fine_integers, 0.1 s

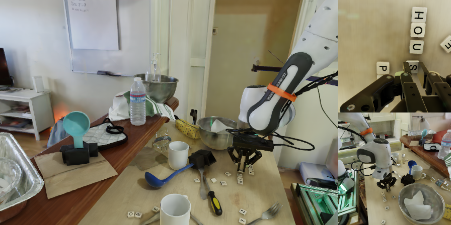R 313 -204 20, 0 0 -100, 100 4 0, 17. Camera 402 592 527, 26 -90 -35, -96 -29 4
31298,-20435,2027,21782,22560,4,1733

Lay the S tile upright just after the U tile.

31674,-19939,1514,22054,22332,-67,686
